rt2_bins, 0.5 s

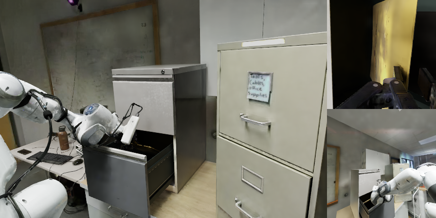R 626 170 291, 69 -3 -73, -73 -5 -69, 28. Camera -174 -560 735, 81 54 -23, 55 -83 -5

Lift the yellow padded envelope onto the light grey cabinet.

0 132 128 125 128 128 128 175
